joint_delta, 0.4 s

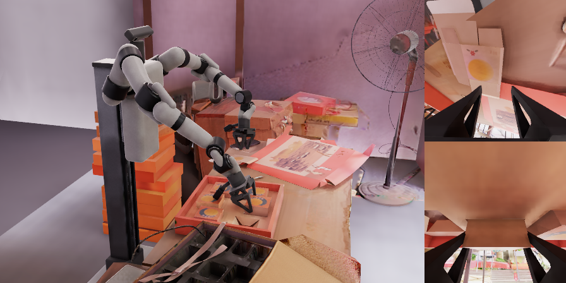R joints -62 37 -84 -66 -82 -20 -14, 546 -239 52, 52 4 -85, -8 100 0, 80. L joints -29 74 -43 -108 -109 -55 10, 367 289 60, 11 -29 -95, 36 90 -24, 51. Camera 906 -1661 824, -32 88 -34, 94 34 0

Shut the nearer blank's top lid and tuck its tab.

R500498504502500499497497 L500500500500500500500501
